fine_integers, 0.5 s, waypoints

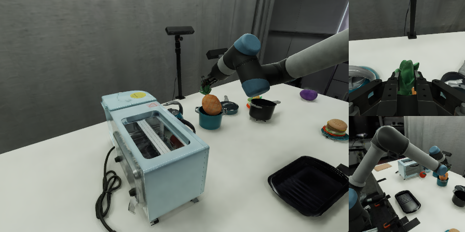R 867 -25 195, 71 -9 -70, -13 -99 0, 20. Camera 280 555 508, 71 -48 -51, -57 -82 -2
86732,-2507,19453,28487,-1885,11943,2018

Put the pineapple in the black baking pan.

86914,-2571,23747,28404,-1878,12105,2
